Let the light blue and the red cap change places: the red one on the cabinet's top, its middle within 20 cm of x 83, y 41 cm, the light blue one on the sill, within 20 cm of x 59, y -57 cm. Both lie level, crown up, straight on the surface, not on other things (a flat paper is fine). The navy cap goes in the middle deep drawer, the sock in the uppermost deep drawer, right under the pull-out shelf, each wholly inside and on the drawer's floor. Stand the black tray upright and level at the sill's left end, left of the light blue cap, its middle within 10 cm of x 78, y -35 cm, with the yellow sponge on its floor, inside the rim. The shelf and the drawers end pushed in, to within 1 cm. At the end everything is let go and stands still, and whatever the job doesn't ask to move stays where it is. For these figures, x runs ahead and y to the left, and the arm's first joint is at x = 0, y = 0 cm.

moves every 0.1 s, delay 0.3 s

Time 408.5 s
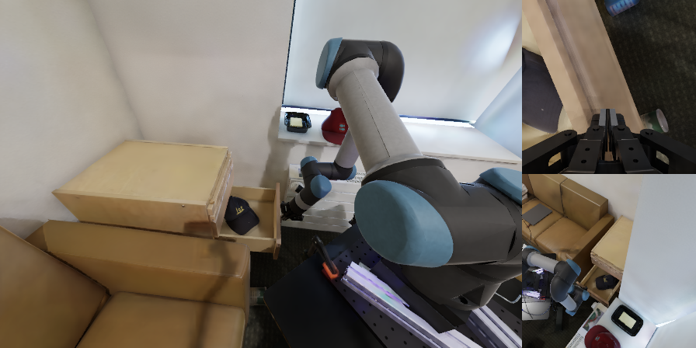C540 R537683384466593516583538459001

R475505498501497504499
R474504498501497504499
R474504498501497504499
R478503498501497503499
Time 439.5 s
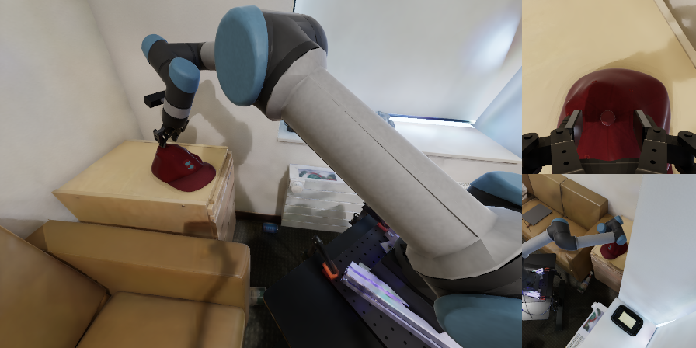C540 R418590398453585522542500591050

R523456489501500501515
R513472493501500501507
R507484496
R503490498
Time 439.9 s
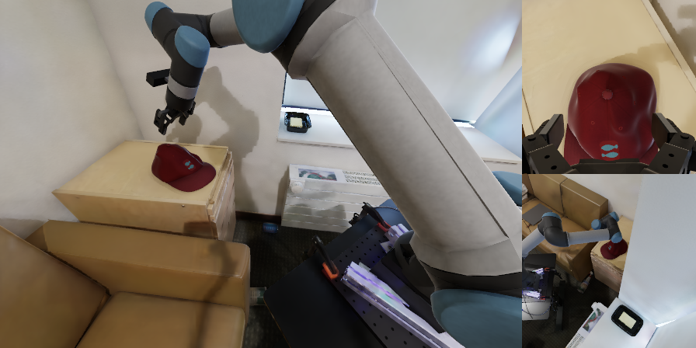C540 R427574393453585522542500591082

R501492499
R500494500
R500496500
R499498500
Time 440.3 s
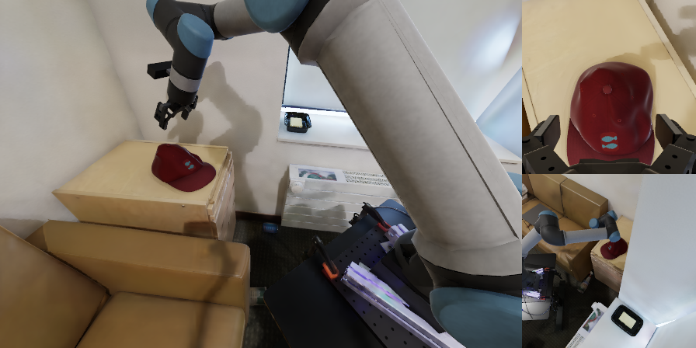C540 R430570392452585522542500591085

hold
hold
hold
hold
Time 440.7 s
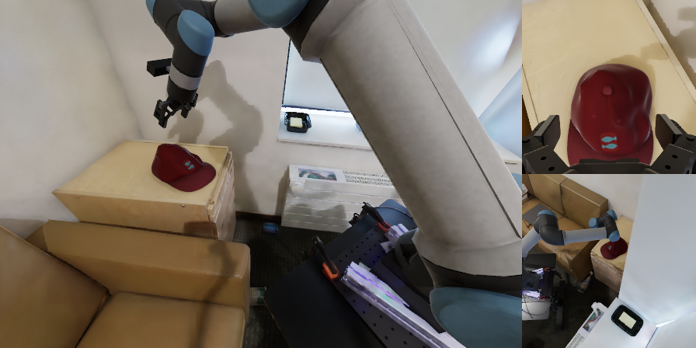C540 R430569392452585522542500591085

hold
hold
hold
R500502500
R500503500
R501503500
R501502499
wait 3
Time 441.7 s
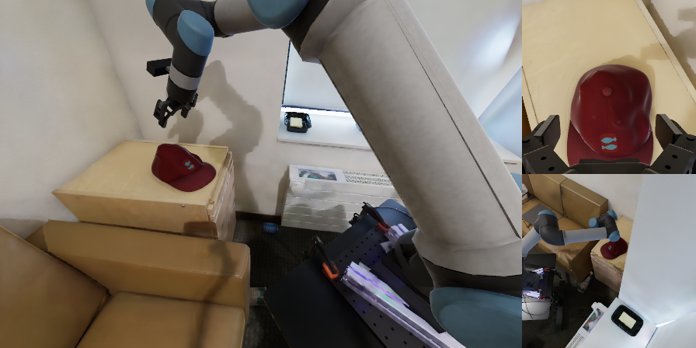C540 R429569392452585522542500591085

done
